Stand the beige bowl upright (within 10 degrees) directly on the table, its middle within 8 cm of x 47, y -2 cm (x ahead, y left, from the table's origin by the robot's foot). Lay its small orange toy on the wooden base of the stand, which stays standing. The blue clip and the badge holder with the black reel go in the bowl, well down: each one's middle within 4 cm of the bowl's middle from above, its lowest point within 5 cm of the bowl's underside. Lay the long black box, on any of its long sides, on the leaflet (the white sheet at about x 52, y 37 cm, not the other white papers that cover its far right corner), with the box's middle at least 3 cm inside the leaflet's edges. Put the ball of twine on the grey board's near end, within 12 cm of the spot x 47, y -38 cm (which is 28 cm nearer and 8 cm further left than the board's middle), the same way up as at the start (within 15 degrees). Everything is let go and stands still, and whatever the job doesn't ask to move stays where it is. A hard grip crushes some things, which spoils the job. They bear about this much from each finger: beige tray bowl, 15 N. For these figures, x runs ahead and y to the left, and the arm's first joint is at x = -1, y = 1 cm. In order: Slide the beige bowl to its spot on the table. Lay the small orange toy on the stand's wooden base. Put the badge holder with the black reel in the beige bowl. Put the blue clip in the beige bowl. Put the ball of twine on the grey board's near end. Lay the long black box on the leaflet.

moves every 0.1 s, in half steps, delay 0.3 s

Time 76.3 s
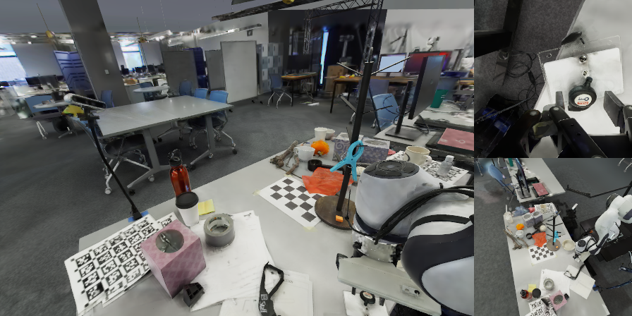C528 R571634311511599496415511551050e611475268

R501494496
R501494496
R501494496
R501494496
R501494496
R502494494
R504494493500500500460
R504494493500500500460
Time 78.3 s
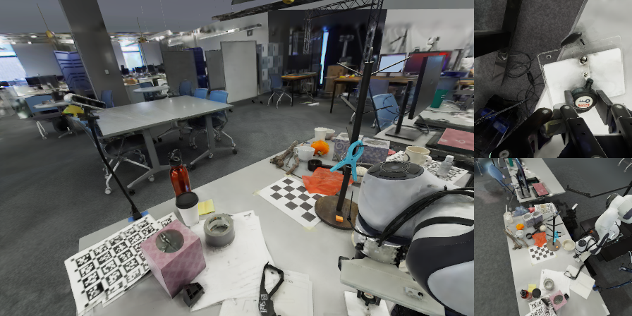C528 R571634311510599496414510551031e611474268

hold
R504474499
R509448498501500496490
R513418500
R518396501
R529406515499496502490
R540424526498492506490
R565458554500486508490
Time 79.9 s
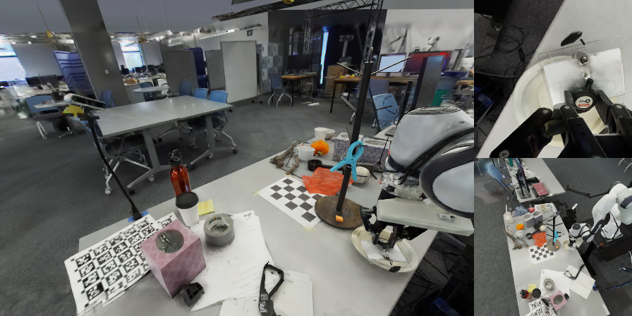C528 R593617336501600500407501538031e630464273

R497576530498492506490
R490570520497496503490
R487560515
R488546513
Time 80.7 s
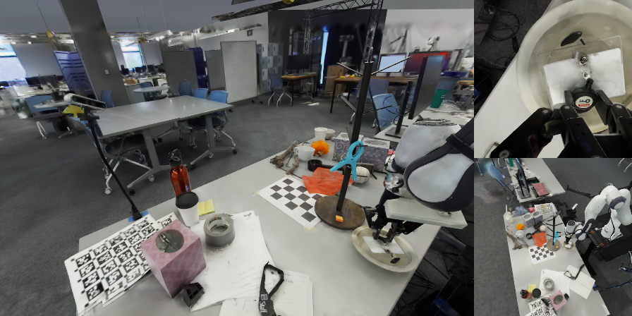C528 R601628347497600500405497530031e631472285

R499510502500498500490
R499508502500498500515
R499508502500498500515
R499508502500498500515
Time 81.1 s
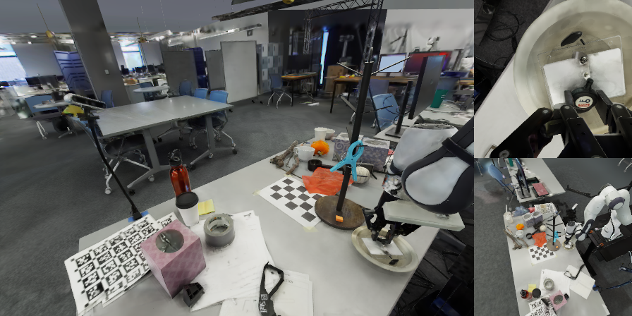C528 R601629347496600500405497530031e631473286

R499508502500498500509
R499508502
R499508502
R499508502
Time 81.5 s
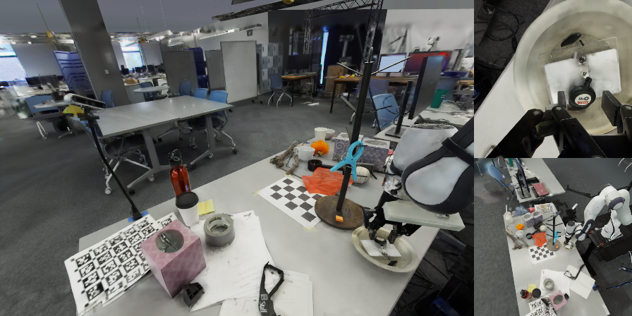C528 R601629347496600500405497530046e631473286

R501506504
R499504504
R498500506
R499500504
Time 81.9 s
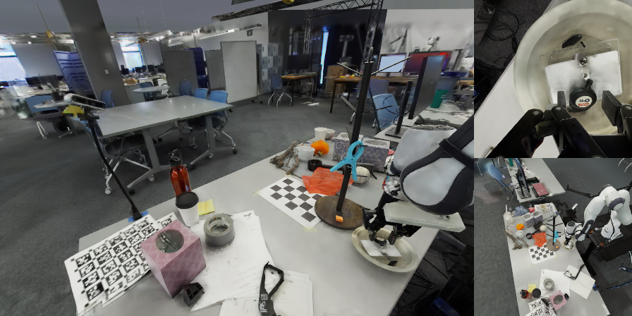C528 R601630346496600500404497529046e630473286

R503470497
R507444492499500498500
R502416473
R495394453
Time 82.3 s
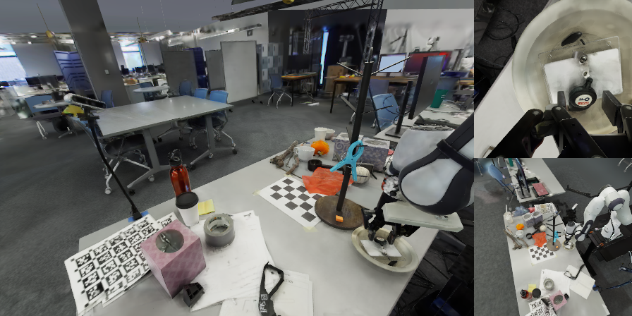C528 R601630347497600500404497529046e629473286

R483388414498502499505
R480392382498502499505
R485410375496502499506
R491424381
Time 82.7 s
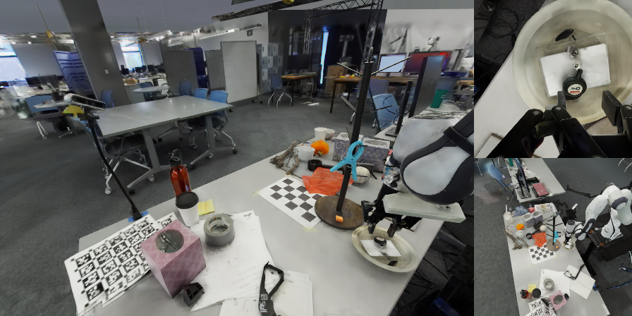C528 R599622347497600501404496529046e631469281

R503452420
R512472453
R519486476
R521494485
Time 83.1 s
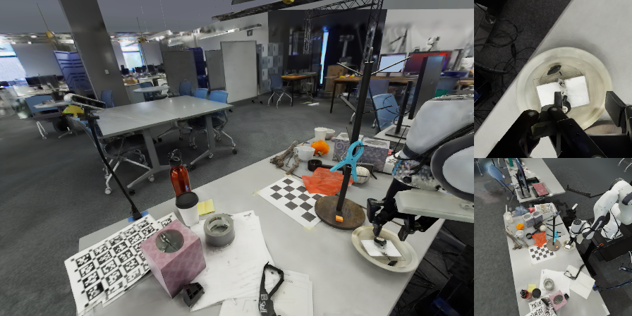C528 R593611334495600501404495529053e635461269

R519494485
R517494484
R517494484
R517494484
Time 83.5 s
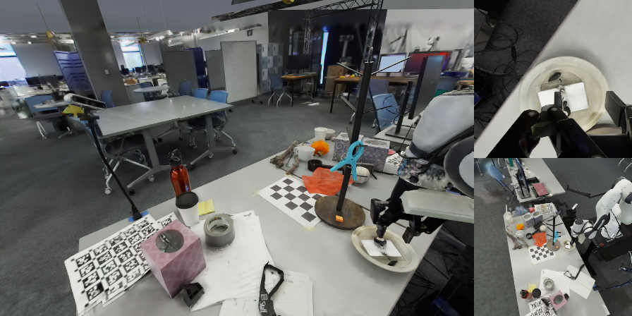C528 R593609332495600501405495529053e637459266

R515492486
R510490488
R506490493
R503492497
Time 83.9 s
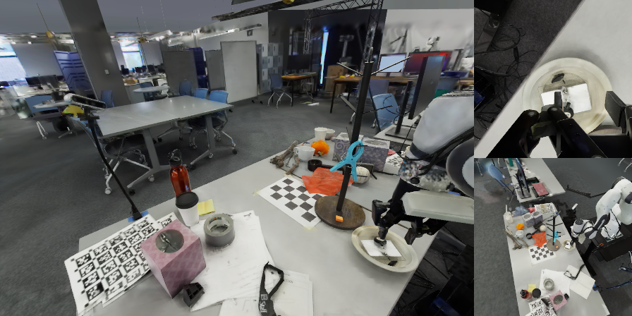C528 R594610331496600500405497530053e637459266

R502496501
hold
hold
R498504501
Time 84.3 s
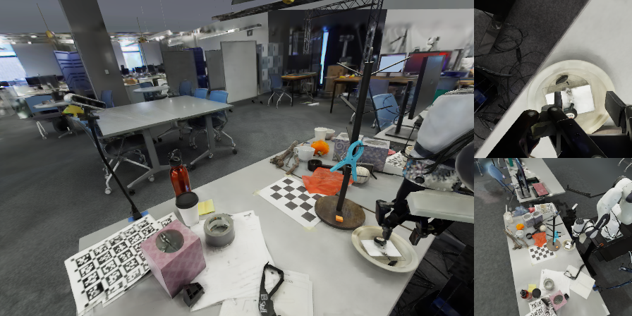C528 R595608329497600500405497530053e639458265

R498504501
R498504501
R498504501
R498504501
R498504501
R498504501
R498504501
R499504502
R499504504
R499502504
R499500504
R496500505
R496500505
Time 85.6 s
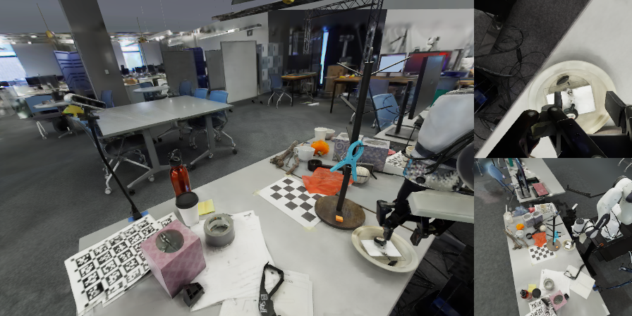C528 R595608329497600499405497530053e639458265

R494498505e500500500
R492492506502498501500e502498499
R487484509504498499500e507496496
R482474511507498496500e511494491
R477460516510500495500e517490486
R474446519515502492500e525486480
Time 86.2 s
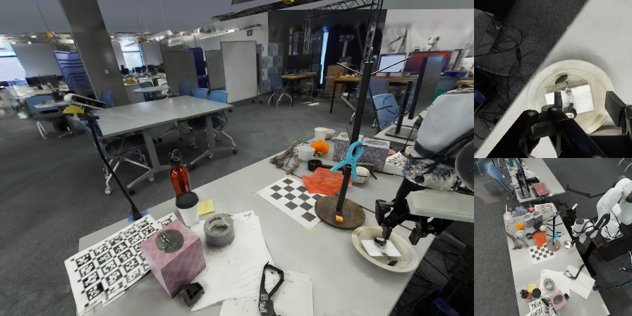C528 R595608330497600500404497529053e639458265

R475432522517504490500e531484474
R479420529522506490500e535480466
R484410535526508489500e536480463
R487402544532508489500e537480459
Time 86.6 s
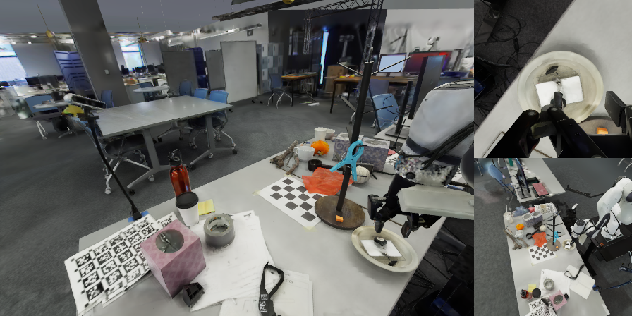C528 R591604333500600506404498528053e640457264

R490396549537510488500e536480456
R494390557543512488500e534482456
R497384562546512491500e532484455
R496380563550512494500e530484455
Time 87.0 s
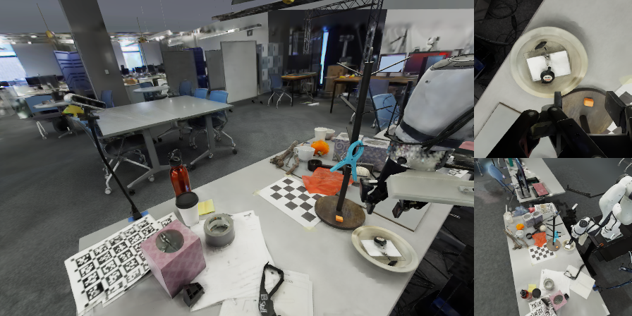C528 R587593340505598520404499529053e644455261

R498378564551512496500e526486455
R497380560551512498500e523488457
R498384556548512499500e519490458
R497392547545510503500e516492461
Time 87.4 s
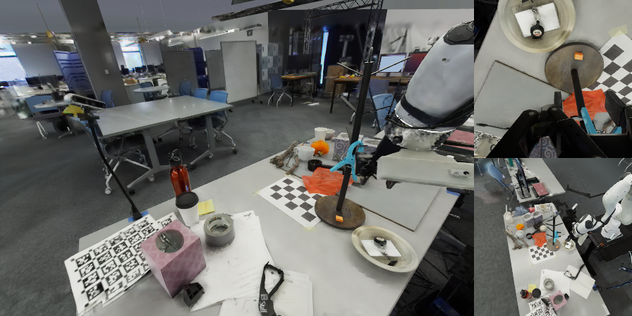C528 R585577350511590543406496533053e647453256

R497406539539508503500e512494466
R498424529532506503500e511494470
R499446516522504502500e507496477
R500468506512502501500e505498483
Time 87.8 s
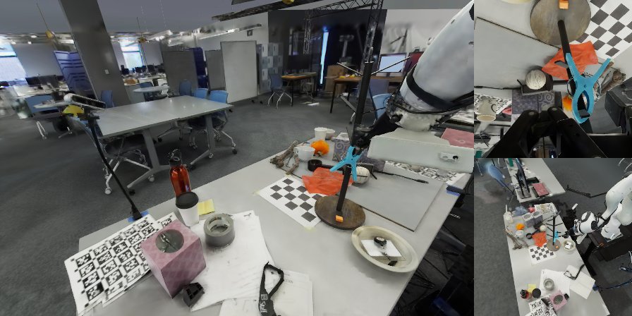C528 R584561359514577563407488535053e650452252

R502482499506502500500
R503490497
R502492494
R502492494
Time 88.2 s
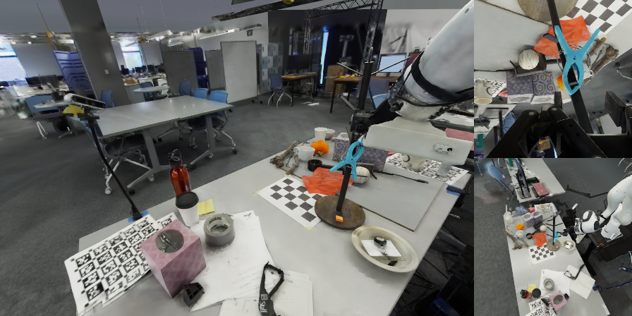C528 R583554363514570570408483535053e650452249

R500492494
R502494494
R502496494
R504498495
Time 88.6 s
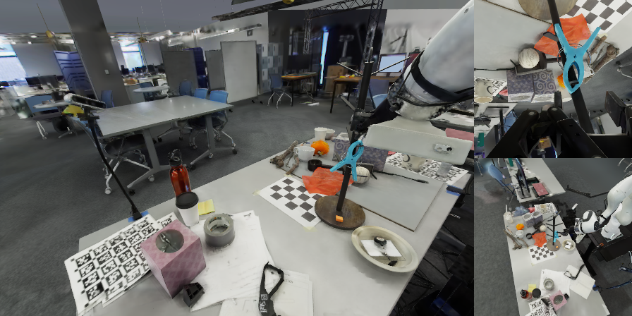C528 R583553363514569570408483536053e650452249

R504502495
R504502495
R504504495
R501504496
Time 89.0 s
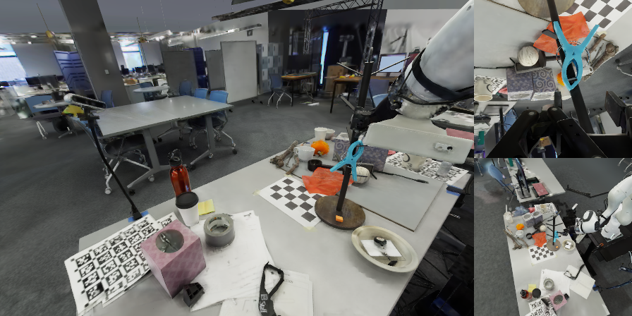C528 R583552363515569571408483536053e650452248

R501502496
hold
hold
hold
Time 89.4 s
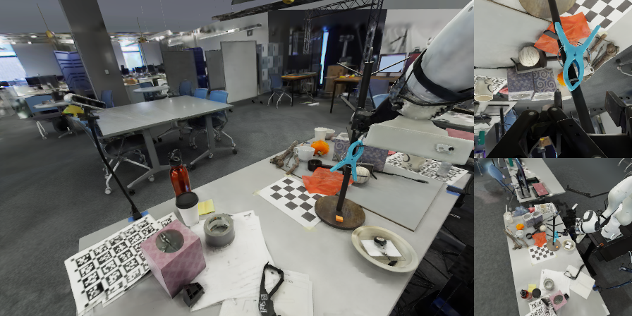C528 R584553362515569571408483536053e651452248

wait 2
R498518522499498502500
R499536548
R505560570
R505580589
R499580589494498505500
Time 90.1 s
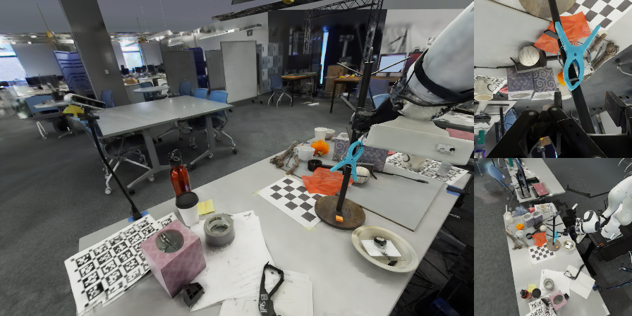C528 R584553363515568572408483535053e650452249

R492572583494498505500
R489556568496498505500
R486542556
R485530544
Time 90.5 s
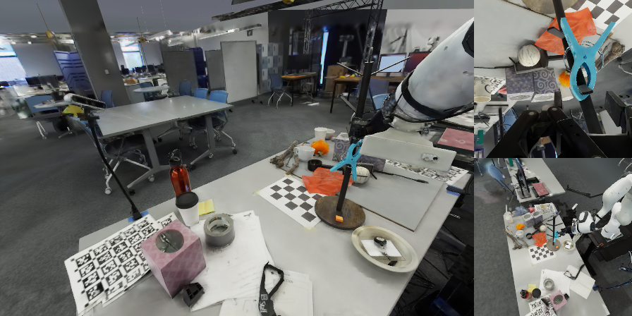C528 R587561371515568572408483535053e648453257

R487524536
R487518530
R488516528
R492512519498498501500
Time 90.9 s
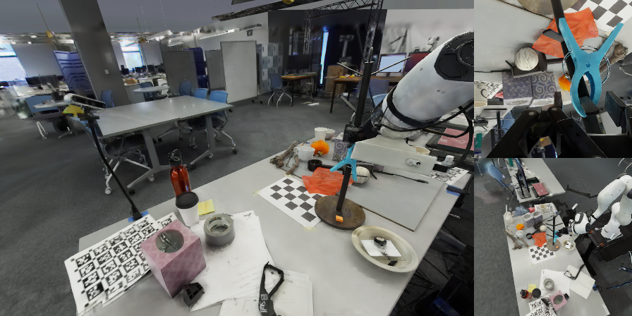C528 R587566376515568572408483535053e646456264

R499510512
R499508510
R499508510
R499508510
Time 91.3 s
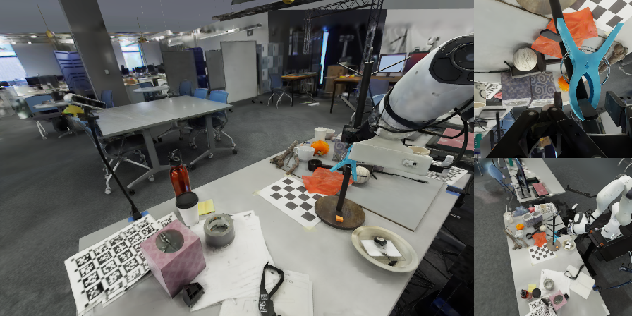C528 R587567377515568572408483535053e645456265

R499508510
R499508510
R497508510
R497508510498500499460
R495506509498500499460
R494504507498500499460
R494502505498500499460
R499502502499500498466
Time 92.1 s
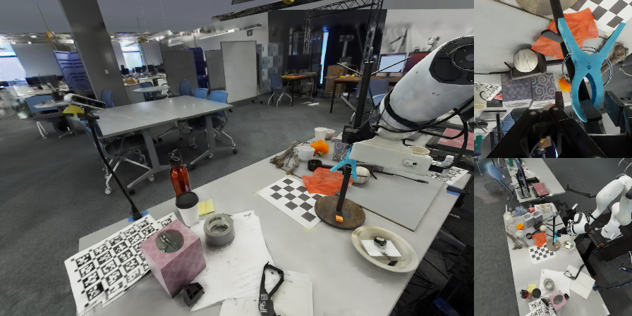C528 R588568378515569571408483536045e645456266

R500502500498500499467
R500502500498500499467
hold
hold
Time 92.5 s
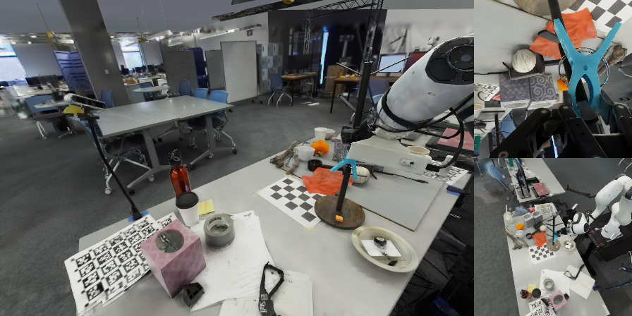C528 R587568379514569571408483535033e645457266

hold
hold
hold
hold
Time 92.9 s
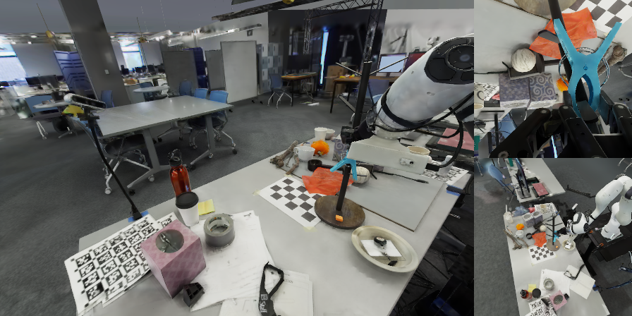C528 R587568379514569571408483535033e645457267

hold
hold
hold
hold
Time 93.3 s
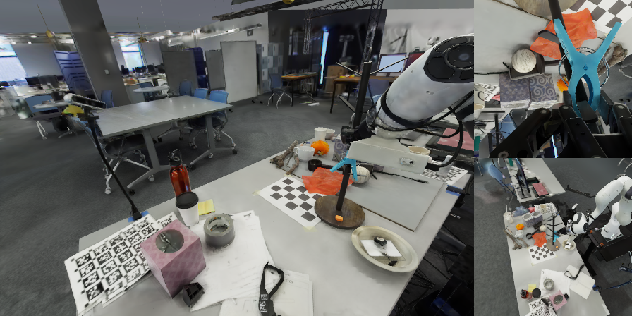C528 R587568379514569571408483535033e645457267

R507492496
R512484493
R512476487499500498490
R512468481
R510462465
R506454452505502497490
R503452438
R504448430505502497490
